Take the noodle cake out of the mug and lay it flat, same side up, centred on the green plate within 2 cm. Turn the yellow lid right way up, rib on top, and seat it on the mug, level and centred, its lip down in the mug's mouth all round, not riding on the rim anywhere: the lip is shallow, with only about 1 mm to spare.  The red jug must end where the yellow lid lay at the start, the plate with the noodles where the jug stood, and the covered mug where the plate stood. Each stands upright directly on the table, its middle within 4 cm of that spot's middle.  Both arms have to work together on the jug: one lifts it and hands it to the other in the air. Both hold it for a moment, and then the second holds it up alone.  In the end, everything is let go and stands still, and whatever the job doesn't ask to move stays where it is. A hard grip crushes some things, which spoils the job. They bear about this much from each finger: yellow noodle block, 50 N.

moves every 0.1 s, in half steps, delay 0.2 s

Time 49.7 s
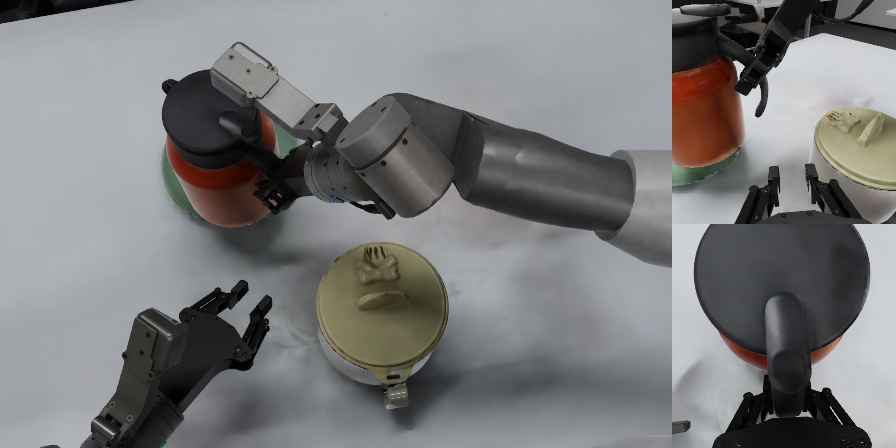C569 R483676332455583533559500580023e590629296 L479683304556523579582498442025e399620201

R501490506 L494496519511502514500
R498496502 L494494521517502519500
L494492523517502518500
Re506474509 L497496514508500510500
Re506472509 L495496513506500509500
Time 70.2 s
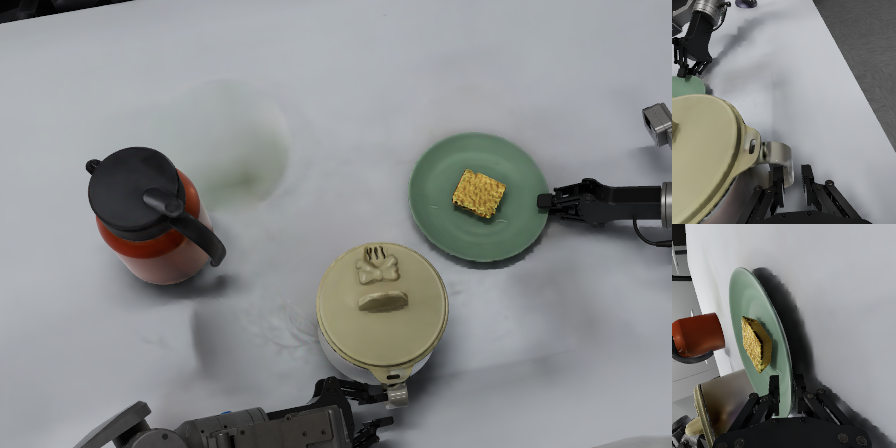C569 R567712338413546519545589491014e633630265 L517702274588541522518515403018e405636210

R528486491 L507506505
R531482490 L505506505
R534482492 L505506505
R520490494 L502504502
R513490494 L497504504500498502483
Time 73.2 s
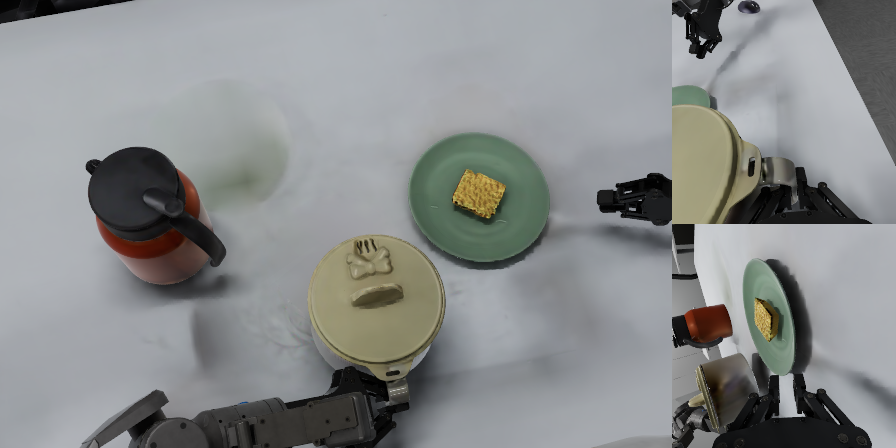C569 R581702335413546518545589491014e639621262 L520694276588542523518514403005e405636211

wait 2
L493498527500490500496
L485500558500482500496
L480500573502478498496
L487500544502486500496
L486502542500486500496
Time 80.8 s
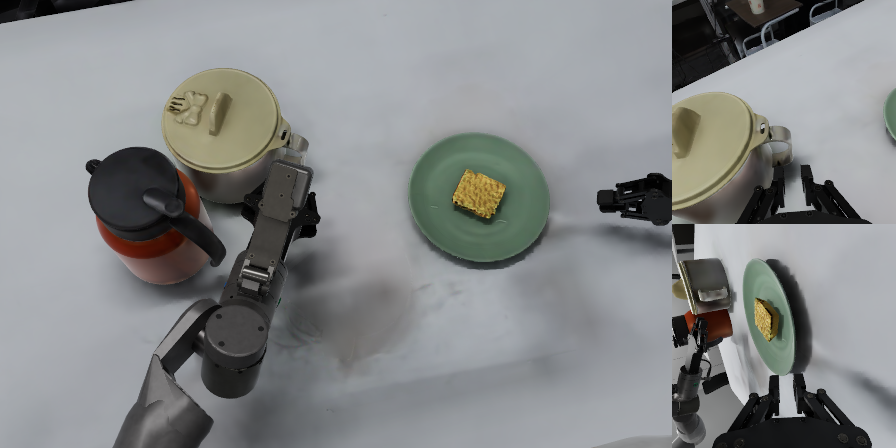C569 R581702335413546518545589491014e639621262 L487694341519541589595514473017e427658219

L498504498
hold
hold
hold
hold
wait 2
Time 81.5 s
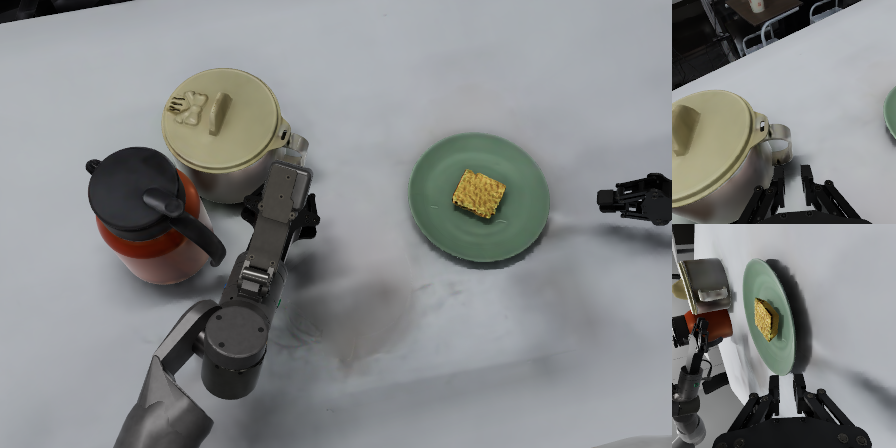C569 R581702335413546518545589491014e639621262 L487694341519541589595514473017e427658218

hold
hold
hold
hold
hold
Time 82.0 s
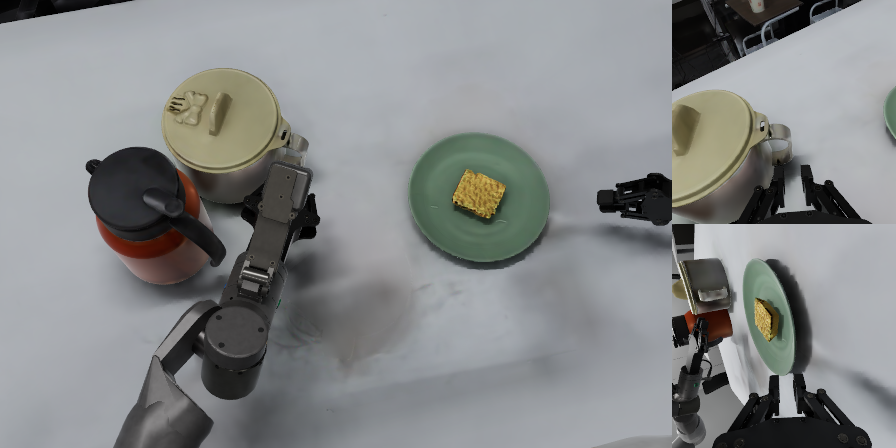C569 R581702335413546518545589491014e639621262 L487694341519541589595514473017e427658218

hold
hold
hold
hold
hold
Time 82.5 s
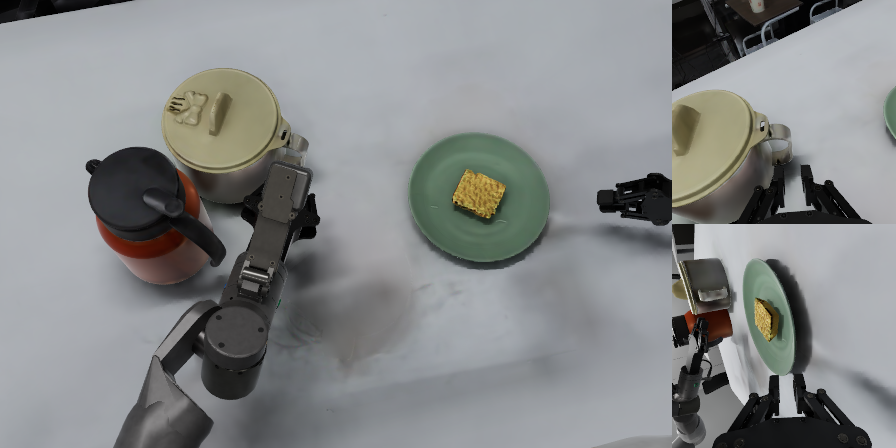C569 R581702335413546518545589491014e639621262 L487694341519541589595514473017e427658218

done
